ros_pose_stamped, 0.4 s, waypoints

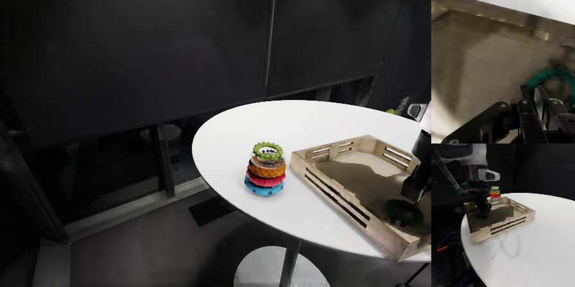R 358 43 16, 0 1 -100, 0 100 1, 12. Camera 278 557 360, 77 -42 -48, -50 -86 -4
pose: {position: {x: 0.3576, y: 0.0431, z: 0.0161}, orientation: {x: 0.000, y: 1.000, z: 0.003, w: 0.000}}
gripper: {position: 0.0121}

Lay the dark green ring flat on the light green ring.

pose: {position: {x: 0.3646, y: 0.0477, z: 0.0784}, orientation: {x: -0.001, y: 1.000, z: -0.001, w: -0.004}}
gripper: {position: 0.0000}
